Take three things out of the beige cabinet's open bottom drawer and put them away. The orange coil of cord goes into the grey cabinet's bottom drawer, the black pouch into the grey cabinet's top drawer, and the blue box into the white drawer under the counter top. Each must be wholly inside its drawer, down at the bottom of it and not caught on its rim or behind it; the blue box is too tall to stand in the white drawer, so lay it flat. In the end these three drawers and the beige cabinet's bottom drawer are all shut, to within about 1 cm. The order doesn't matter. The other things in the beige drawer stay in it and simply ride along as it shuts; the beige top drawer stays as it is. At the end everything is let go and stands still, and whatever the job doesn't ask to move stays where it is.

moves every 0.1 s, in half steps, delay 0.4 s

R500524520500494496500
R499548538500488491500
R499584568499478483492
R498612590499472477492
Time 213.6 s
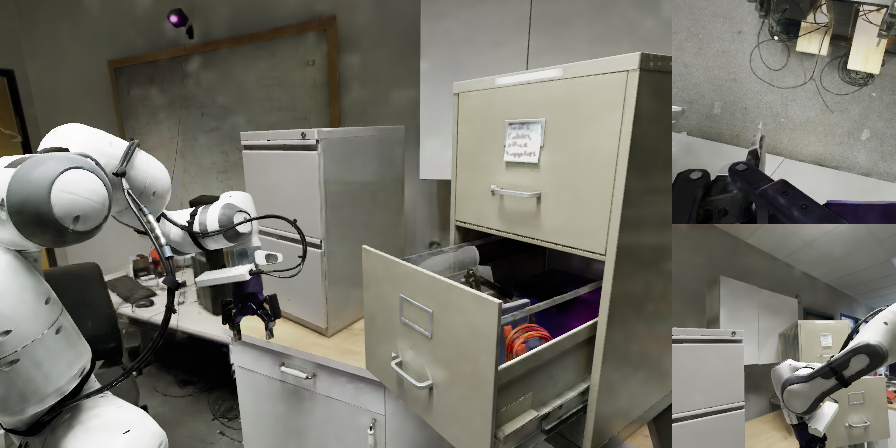C514 R449622453511594469409522534084e407520366

R496630606499470472490
R495640613499468472500
R496638617501466473492
R499634623501466473500
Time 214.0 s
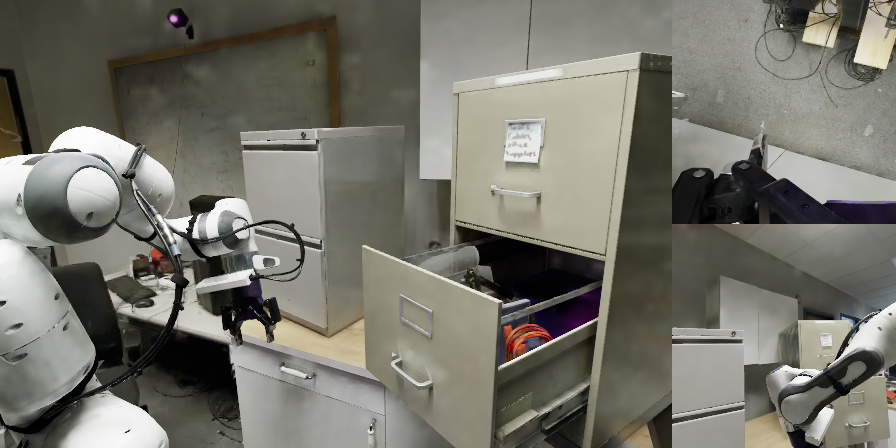C514 R449628458517594471407526528078e409520370

R500626624505462472493
R498620625508458468500
R495612620513454466494
R493604614517450464500
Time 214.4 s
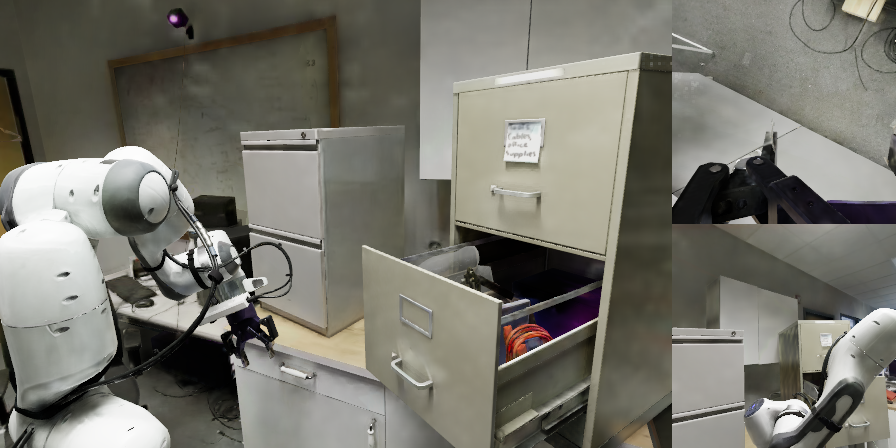C514 R448648471536590475409540510068e415523387

R495588603521448463495
R494576592523444462500
R495562583524444461500
R491552576525442463500
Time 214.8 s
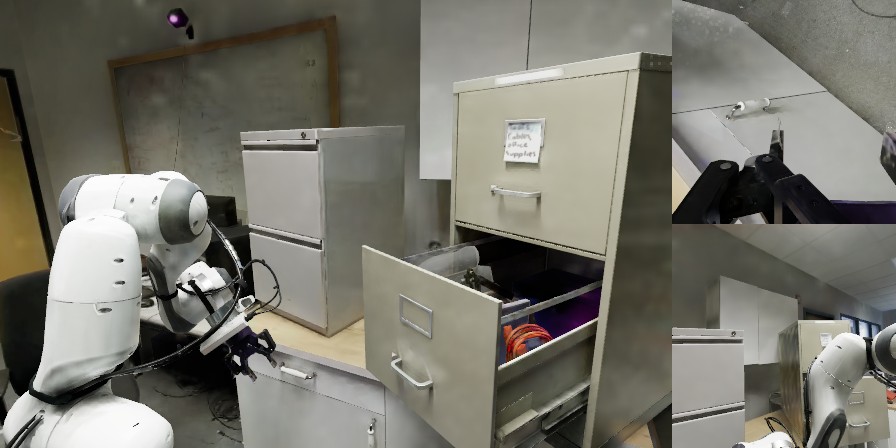C514 R448665487556582489417555490061e421531405

R491546569525442463500
R492542562525442463500
R494538557526442460495
R493536555526440460495
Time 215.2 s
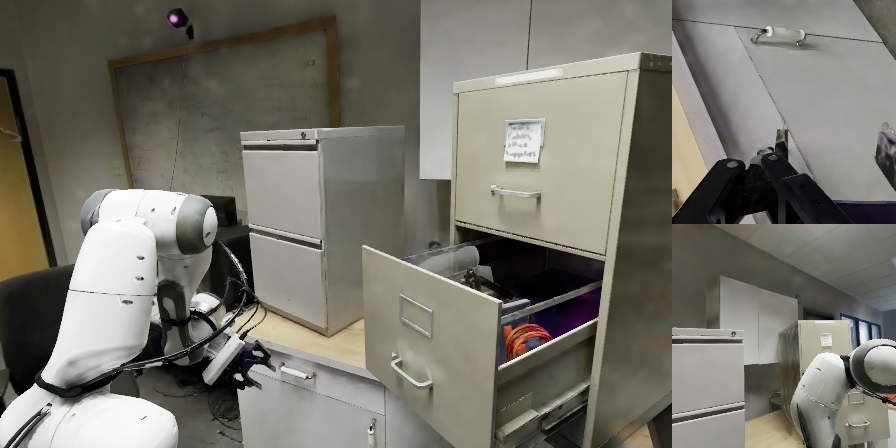C514 R446677499571568516436572474057e420539417

R493532549524448465495
R492528543522456471500
R493516529515472480500
R495504519510484489500
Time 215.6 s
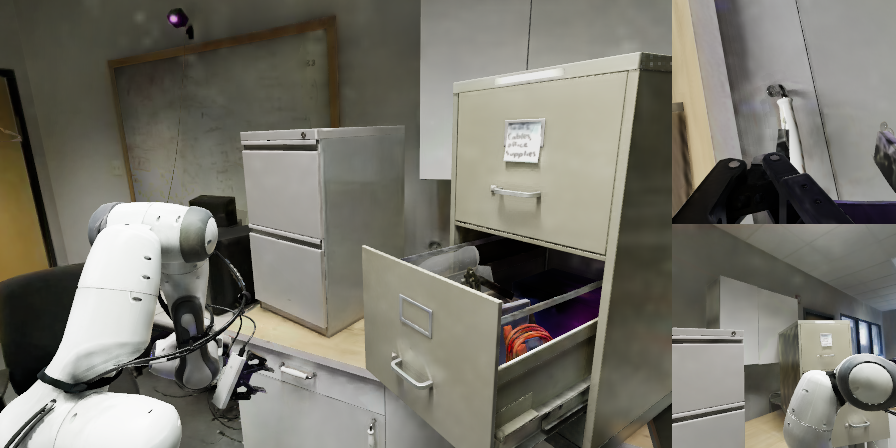C514 R445684508572551547461586467053e417546425

R497494514508492494500
R500488515507496497500
R503488512506498499500
R505490511506498499500
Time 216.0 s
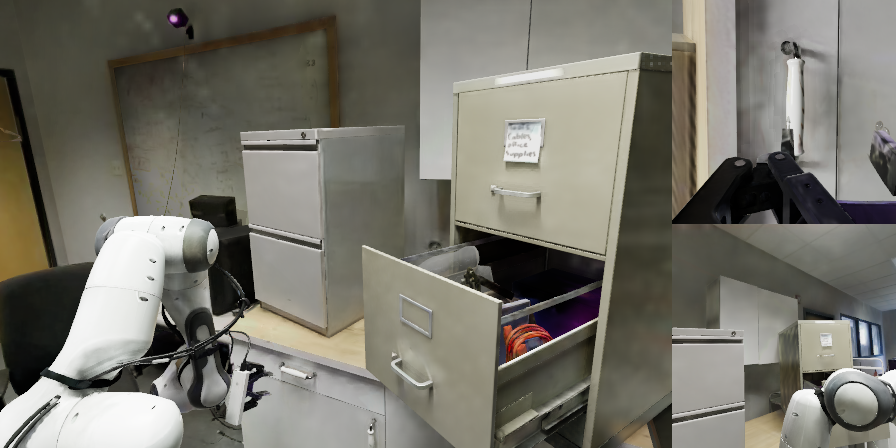C514 R444689513566537565481593468050e414553431

R504492509
R502494506
hold
hold
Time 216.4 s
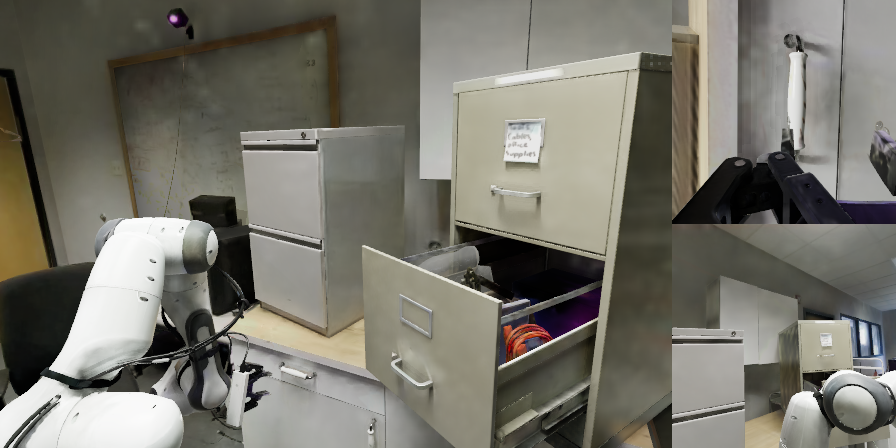C514 R443689514566535567483593469050e414554431

hold
hold
hold
hold
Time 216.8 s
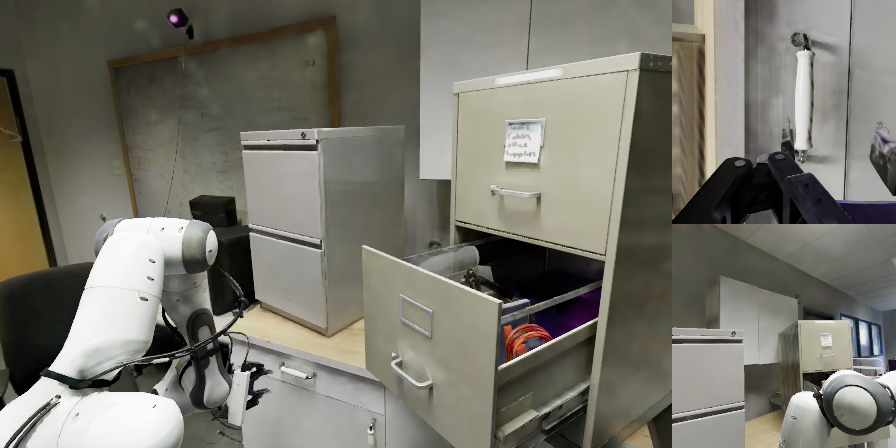C514 R444688515565533568483594470050e414554431

R513504514
R525508528
R547518552500500500493
R560530568498500501493
R568542575494500502493
R570548576493500503500
R560548568493500503500
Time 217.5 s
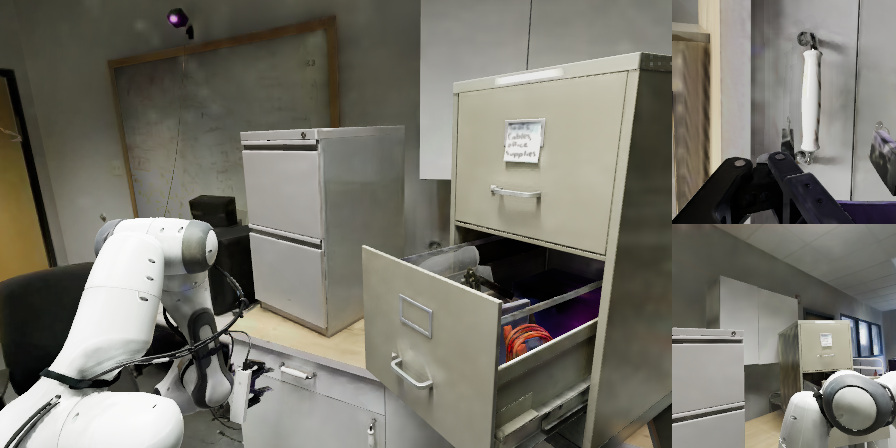C514 R445687516565532568484594471050e414554431

R549546557493500503500
R536544548493498503500
R529540542490498502500
R519534529490498502500
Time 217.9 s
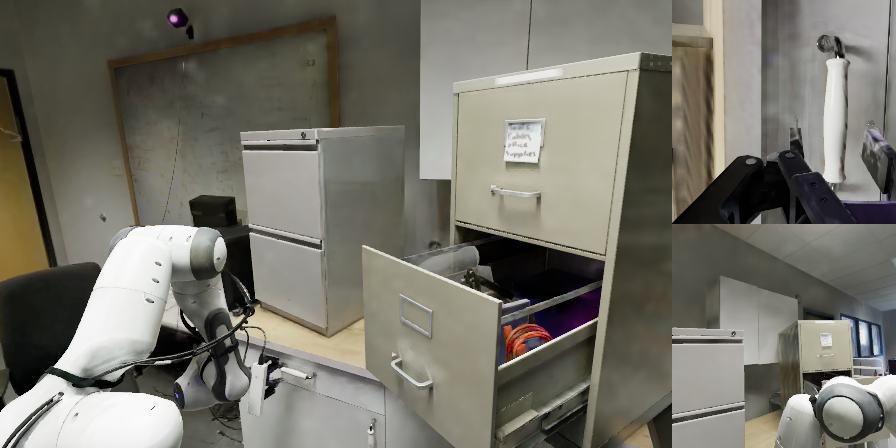C514 R455689526566530569484595474041e418559435

R512526519492500501500
R504522509492498501460
R501520506492498501460
R502518504492498501463
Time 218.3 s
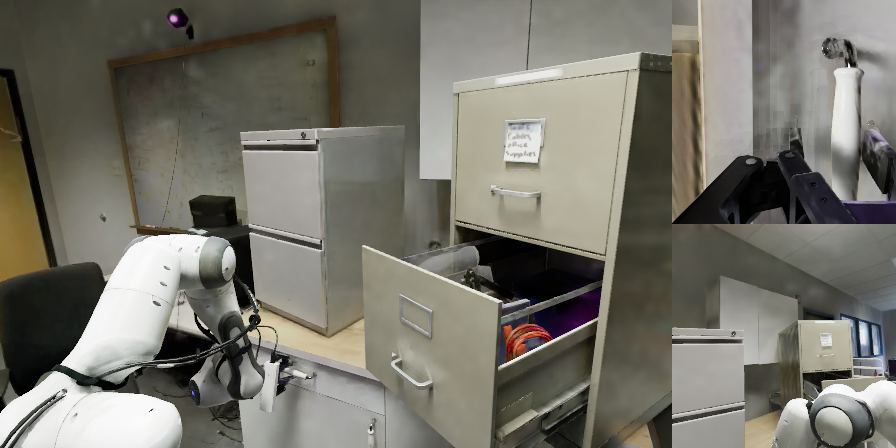C514 R461692533565530569484595474041e421564437

R502516504492500501472
R502510506494500502480
R505502507496500502488
R505502507496500502488
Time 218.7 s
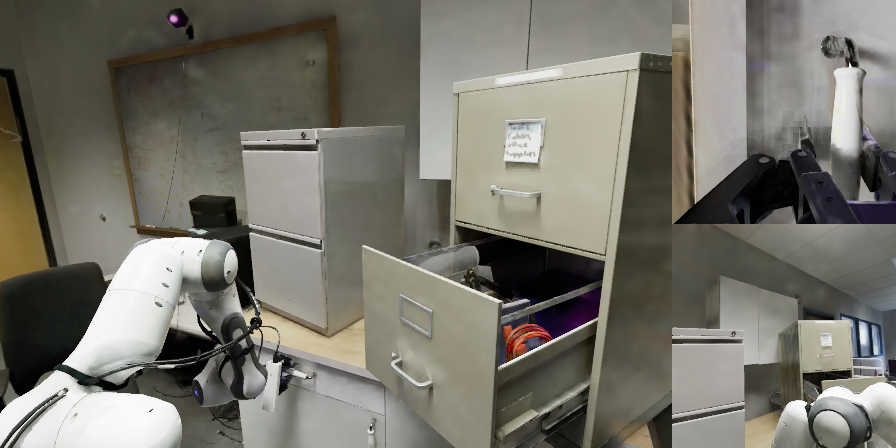C514 R461693534565531569484595473024e421566438

R505502507496500502488
R505502507
R505502507
R505502507
R505502507
R500502500
R496502491496502502490
R488502477494504501490
R480502465494504501490
R470502446492506501490
R459502426492508501490
R447502403489510500490
R437502386489512500490
R427502368487512499490
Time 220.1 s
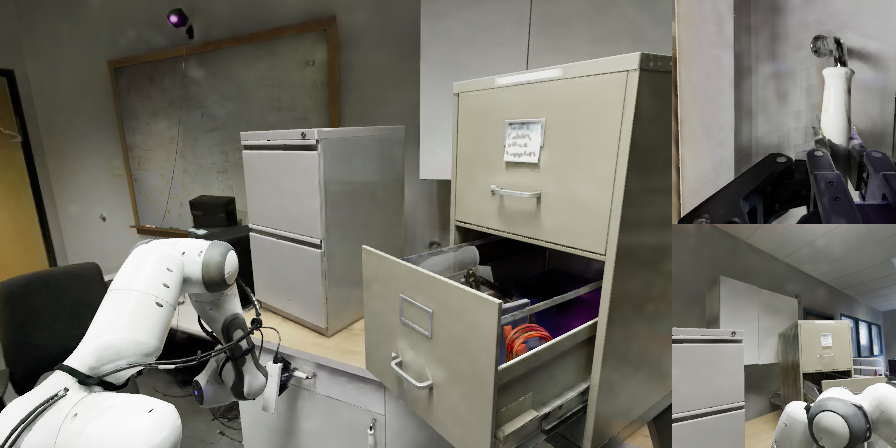C514 R461695534565532569484594471013e421566438

R421502358487512499490
R416502351487512499490
R413502346487512499490
R411502345487512501490
